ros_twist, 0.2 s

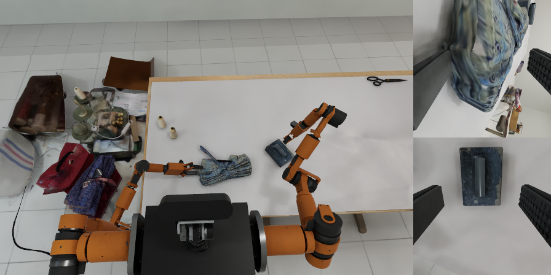R 516 -477 216, 12 7 -99, 52 -85 0, 71. L 420 -5 59, 8 -90 -44, 4 -44 90, 71. Camera -82 -19 1359, 48 -2 -88, -4 -100 1

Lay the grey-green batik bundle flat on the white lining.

right_twist: {linear: {x: 0.000, y: 0.000, z: 0.000}, angular: {x: 0.00, y: 0.00, z: 0.00}}
right_gripper: {position: 0.073}
left_twist: {linear: {x: 0.001, y: 0.029, z: 0.016}, angular: {x: 0.00, y: -0.01, z: 0.00}}
left_gripper: {position: 0.072}
